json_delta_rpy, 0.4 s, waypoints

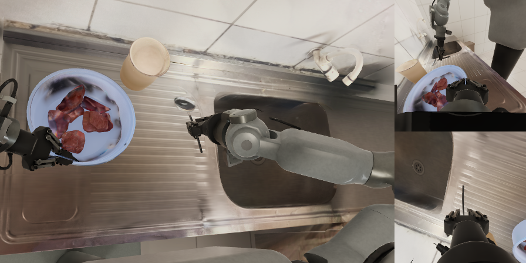R 415 -240 157, 39 -6 -92, -32 93 -20, 31. L 285 95 209, -16 -81 -57, -95 29 -14, 5. Camera 139 213 1020, 25 -46 -85, -7 -89 46

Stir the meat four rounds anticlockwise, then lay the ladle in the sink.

{"right": {"position": {"x": 1.9, "y": -0.6, "z": -6.4}, "rotation": {"roll": -0.3, "pitch": -0.1, "yaw": 0.1}, "grip": 0.29}, "left": {"position": {"x": 0.0, "y": -0.1, "z": 0.1}, "grip": 0.00}}
